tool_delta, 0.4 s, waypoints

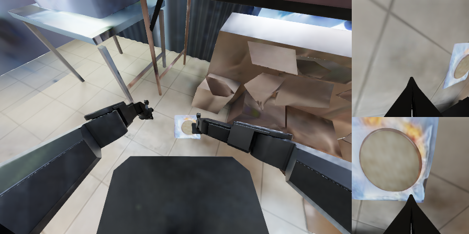R 151 710 282, -4 100 6, 100 5 0, 0. L -184 696 391, 36 93 5, 93 -36 2, 0. Base. Camera 30, 0 87 50, 100 0 0

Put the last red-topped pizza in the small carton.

R530480503506507498500 L444514514486496503500 B500500499
